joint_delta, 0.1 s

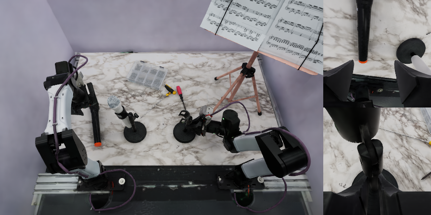R joints 21 82 11 56 -50 -12, 232 -82 95, 31 94 -15, 95 -32 1, 16. L joints 15 85 78 -66 7 -7, 279 354 170, 30 -5 -95, 33 -93 15, 69. Camera -169 47 963, 50 -1 -87, -1 -100 0

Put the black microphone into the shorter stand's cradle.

R499500500482506493484 L486689599456438555497
